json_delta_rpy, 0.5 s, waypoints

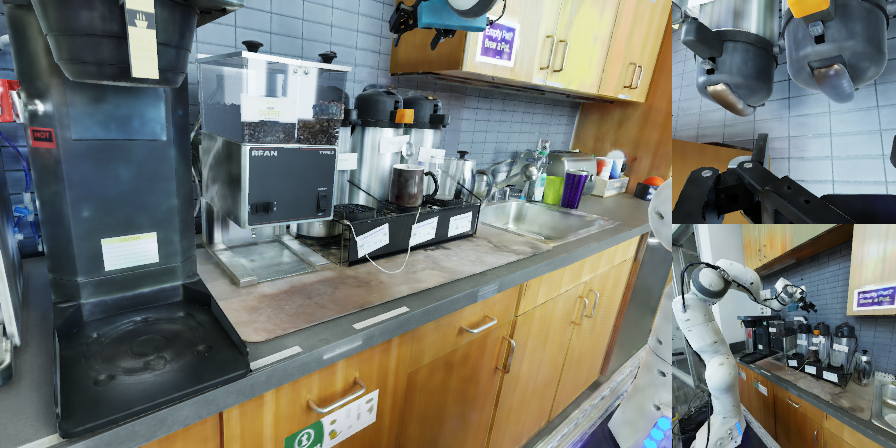R 642 -118 498, 72 -39 -57, 47 88 0, 86. Camera -32 623 345, 75 -60 -29, -61 -79 6

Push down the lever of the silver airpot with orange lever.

{"arm": {"position": {"x": -13.0, "y": -0.1, "z": -5.1}, "rotation": {"roll": 0.1, "pitch": 0.1, "yaw": 0.0}, "grip": 0.99}}
